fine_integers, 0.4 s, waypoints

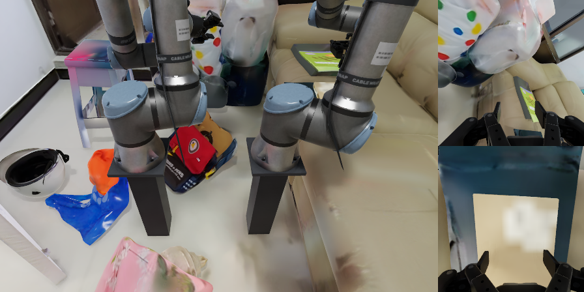R 341 -548 77, 0 0 -100, 100 -3 0, 88. L 496 -33 235, 67 -66 -33, -18 -57 80, 60. Camera -554 -7 589, 73 -3 -69, -3 -100 2
34140,-54832,7656,-22579,-21842,7,8760,49610,-3329,23505,19989,2263,9006,5991

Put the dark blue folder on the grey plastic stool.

34952,-42196,6318,-22922,-21477,11,8760,47246,-12071,17333,18229,1771,6903,6034
